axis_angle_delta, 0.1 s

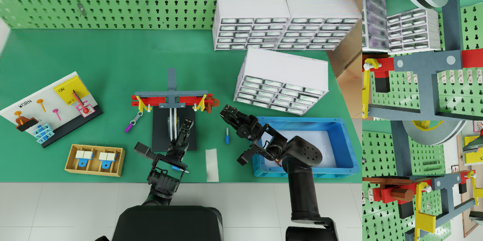R 533 -173 243, 59 79 12, 1 -16 99, 31. L 468 -38 270, 94 -35 3, -6 -8 99, 87. Camera 138 -19 990, 43 1 -90, 2 -100 0

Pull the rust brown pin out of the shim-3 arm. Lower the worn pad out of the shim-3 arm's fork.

right position: 0.0 0.0 0.0; gripper: 3.0
left position: 0.2 -3.9 0.3; rotation: -0.54 0.45 -0.71 6.8; gripper: 8.8
